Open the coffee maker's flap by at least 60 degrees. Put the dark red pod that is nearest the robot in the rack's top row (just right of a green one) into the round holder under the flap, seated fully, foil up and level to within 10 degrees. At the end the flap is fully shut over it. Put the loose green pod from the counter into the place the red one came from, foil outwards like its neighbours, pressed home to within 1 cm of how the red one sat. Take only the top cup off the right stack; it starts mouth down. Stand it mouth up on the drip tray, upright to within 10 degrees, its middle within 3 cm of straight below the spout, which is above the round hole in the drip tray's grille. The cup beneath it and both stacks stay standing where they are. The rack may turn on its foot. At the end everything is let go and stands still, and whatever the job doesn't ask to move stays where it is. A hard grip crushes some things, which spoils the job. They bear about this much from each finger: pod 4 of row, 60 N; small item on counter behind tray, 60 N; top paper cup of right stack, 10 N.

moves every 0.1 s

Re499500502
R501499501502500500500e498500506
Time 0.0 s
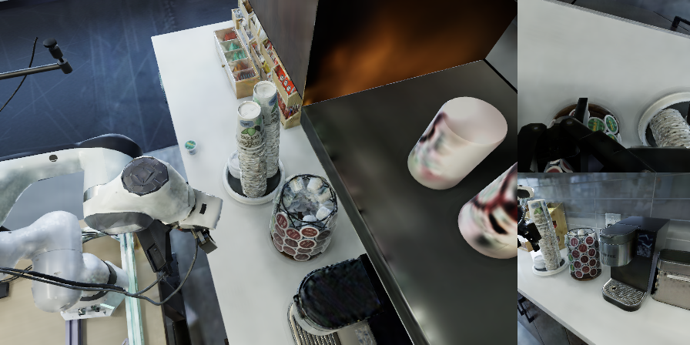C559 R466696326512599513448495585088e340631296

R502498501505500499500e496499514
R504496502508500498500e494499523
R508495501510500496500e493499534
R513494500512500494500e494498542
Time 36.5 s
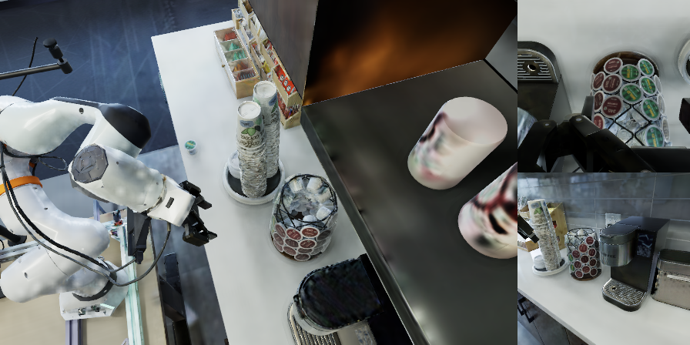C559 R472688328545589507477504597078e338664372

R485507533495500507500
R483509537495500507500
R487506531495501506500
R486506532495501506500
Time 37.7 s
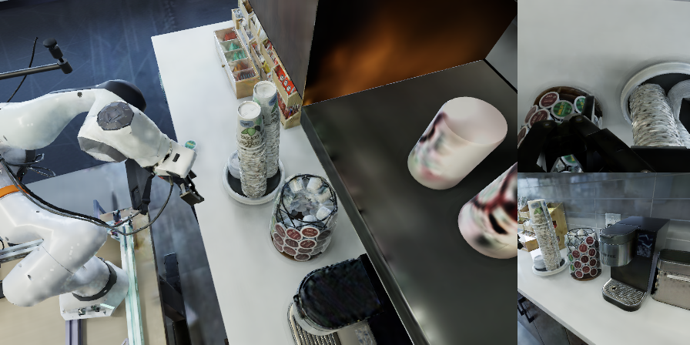C559 R458701358529596506465505593078e325673368

R490504543497500505500
R489506548497499506500
R491504542497500505500
R491505543497500505500
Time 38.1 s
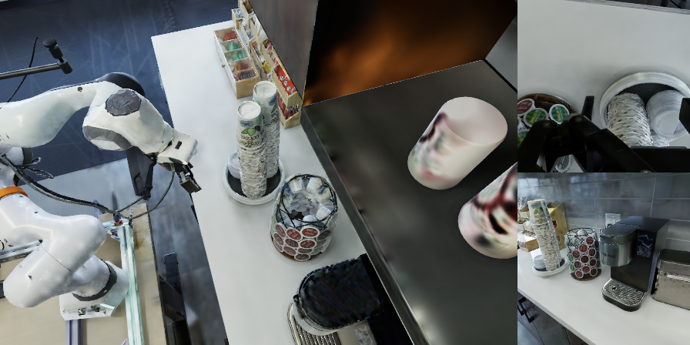C559 R454705368523597505461505592078e324674367

R490507545497499505500
R488509550497499506500
R491506543497500505500
R491507544498500505500
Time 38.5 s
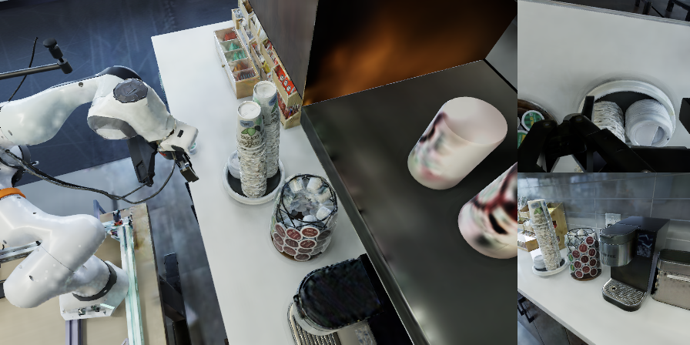C559 R450710379519598504458505590078e322675367

R491509545498499506500
R489512550498499506500
R491510543498500506500
R491511545498500506500
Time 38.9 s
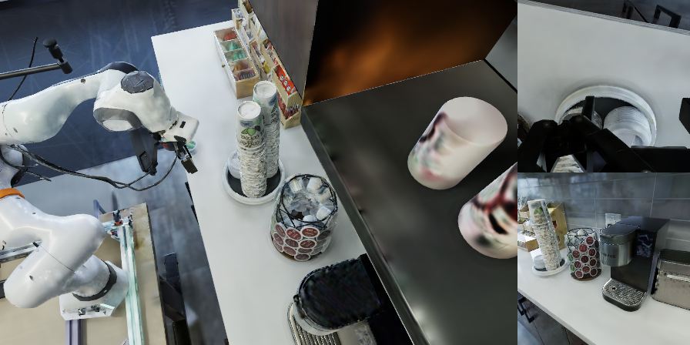C559 R447715388515599503455504589078e322676367

R490513547499500506500
R489515551499499506500
R491512544499500506500
R491513545499500505500
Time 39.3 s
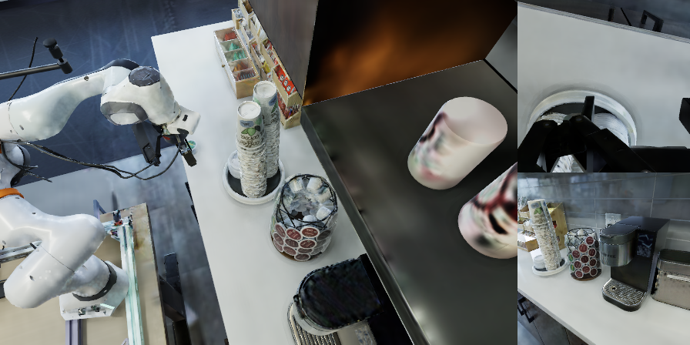C559 R444721398511599502452504588078e322677367

R491515546499500506500e513496509
R490519550499499506500e514496510
R493515543498500505500
R494516543498500505500
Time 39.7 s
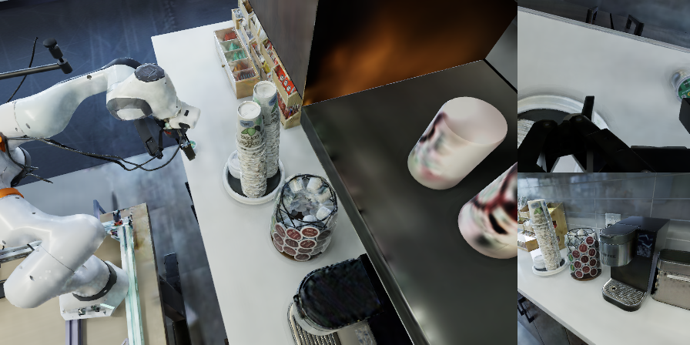C559 R440727408508600502449502586078e323678368

R496517545498501505500
R496519548499501505500
R497516543499501504500
R498514540499501504500
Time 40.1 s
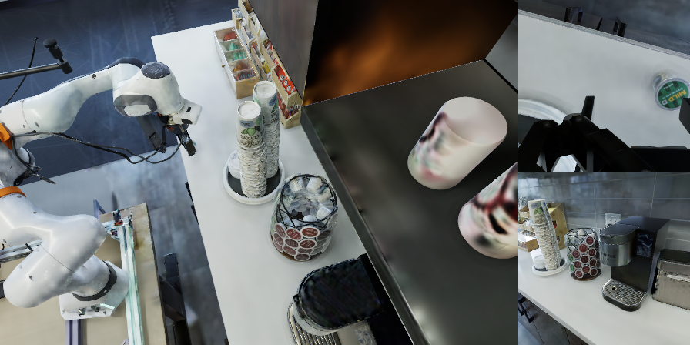C559 R437734417504600501447501585078e325679370

R499511537499501503500
R499509536499501503500
R500507533
R501505531
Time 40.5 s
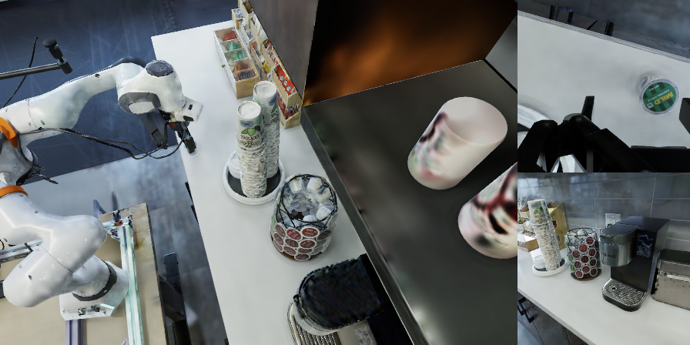C559 R436739423502600500446501584078e326681372

R501503528
R502502526500502502500
R502502525
R502502525
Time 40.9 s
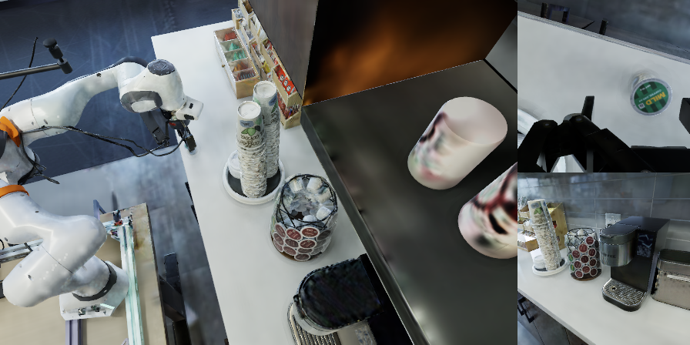C559 R435741426501600500446501584078e327681373

R502502525
R503501523500502501500
R503499521
R504497519
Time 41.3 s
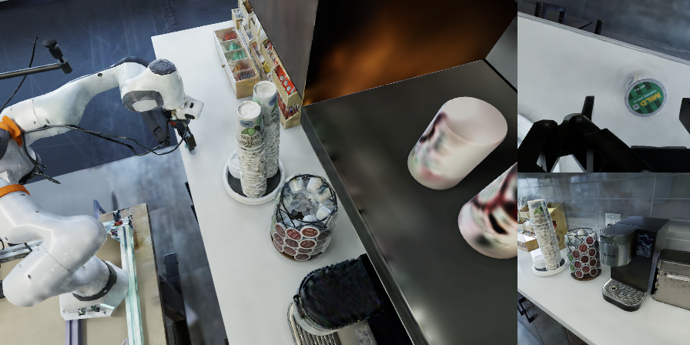C559 R434742427501600499446501584078e328681373

R504496518
R504496517
R504496517
R504496515
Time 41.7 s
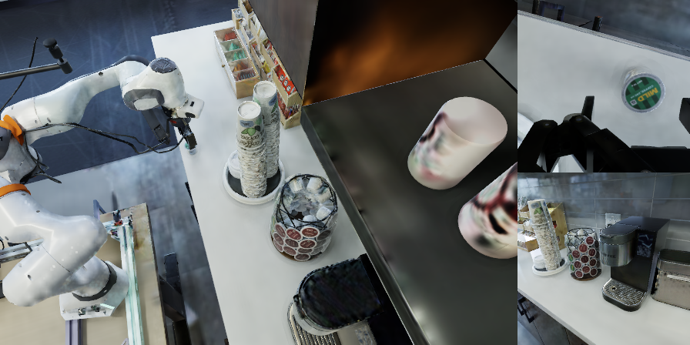C559 R435742429501600500447501585078e329681374

R502497512
R500498507
R499499503
hold
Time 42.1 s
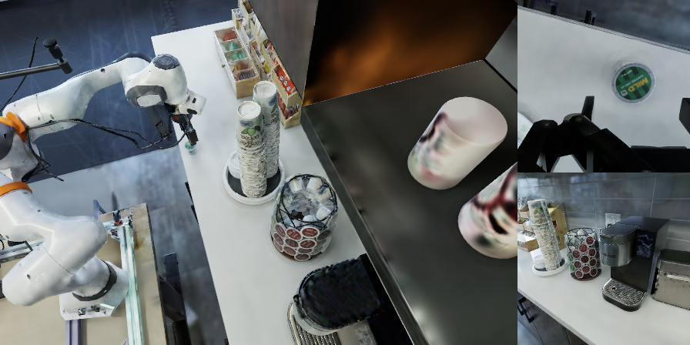C559 R436741433500600501448499585078e331680375

R499500497
R499500496
R500501496
R500501496
R500500496
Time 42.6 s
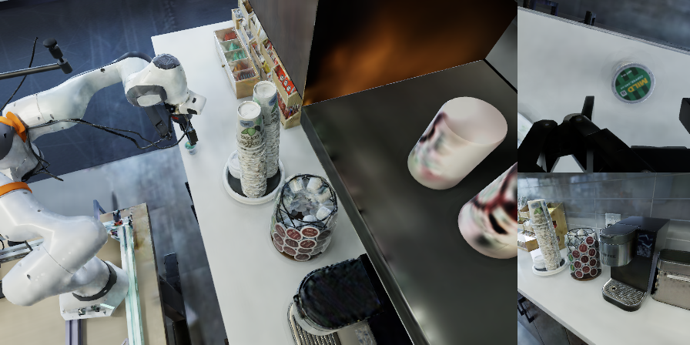C559 R436741432500600500448500585078e331679375

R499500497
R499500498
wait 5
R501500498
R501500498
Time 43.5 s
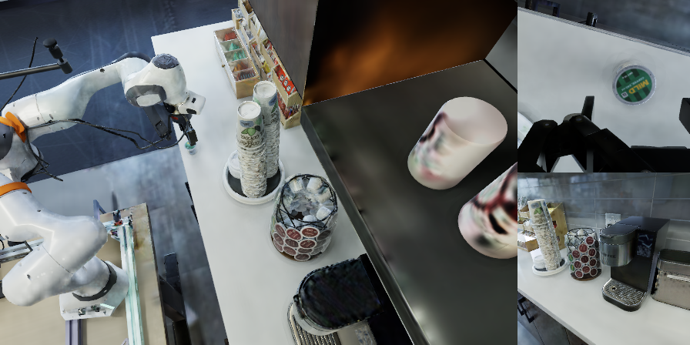C559 R435741432500600500447500585078e331679375

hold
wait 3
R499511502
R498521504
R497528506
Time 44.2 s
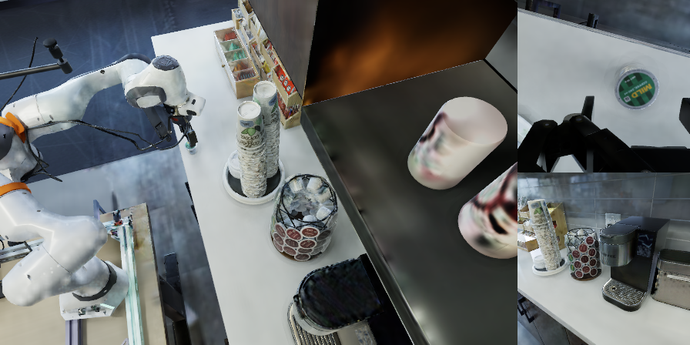C559 R435743432500600499447501585078e330680375

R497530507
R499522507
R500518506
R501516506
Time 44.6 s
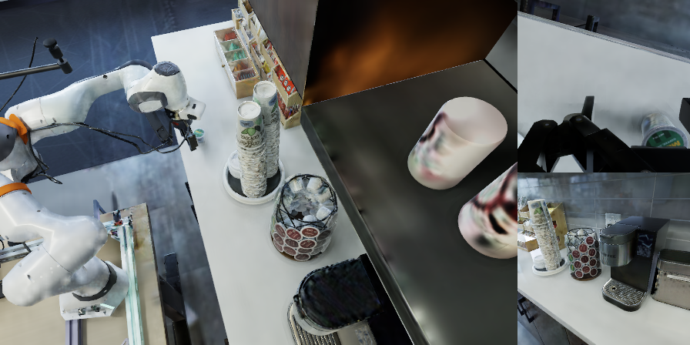C559 R434749432500600498447502585078e330682375

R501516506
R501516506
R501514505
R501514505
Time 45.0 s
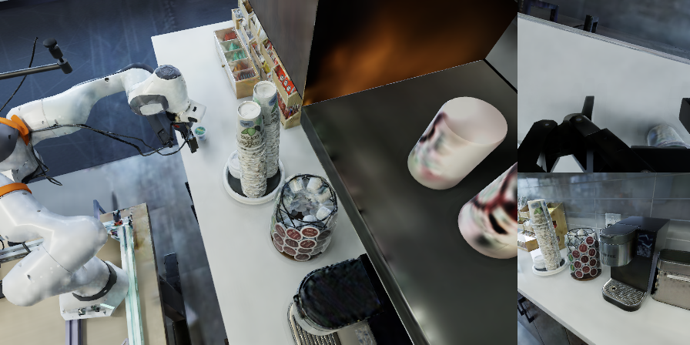C559 R434752432500600498447502585078e329683375

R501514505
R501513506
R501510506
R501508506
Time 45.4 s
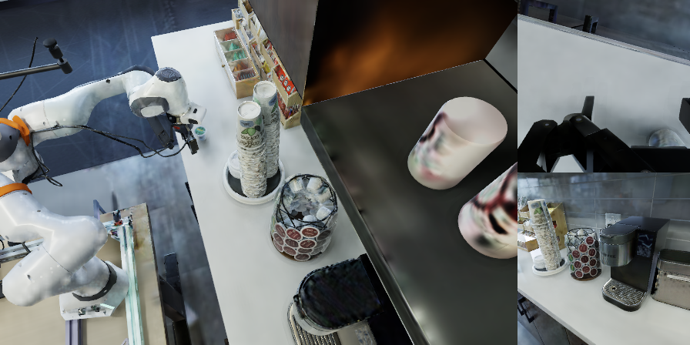C559 R434754432500600498447502585078e329684375

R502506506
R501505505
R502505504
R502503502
